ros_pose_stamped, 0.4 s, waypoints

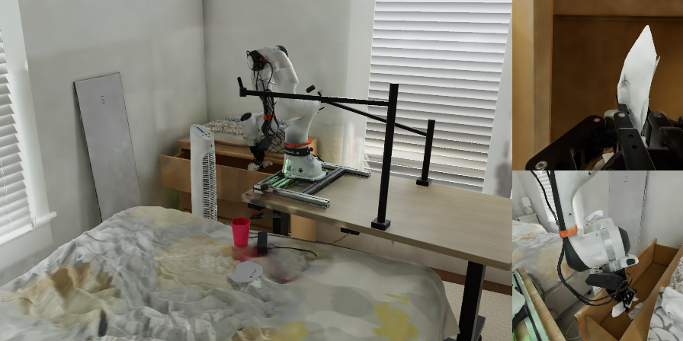R 354 -231 118, -7 -37 -93, -20 91 -35, 14. Camera -1172 2116 1073, 52 -78 -33, -83 -56 0
pose: {position: {x: 0.3540, y: -0.2313, z: 0.1183}, orientation: {x: 0.091, y: -0.977, z: 0.185, w: 0.055}}
gripper: {position: 0.0139}

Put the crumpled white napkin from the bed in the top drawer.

pose: {position: {x: 0.3568, y: -0.2320, z: 0.0200}, orientation: {x: 0.078, y: -0.980, z: 0.174, w: 0.049}}
gripper: {position: 0.0002}
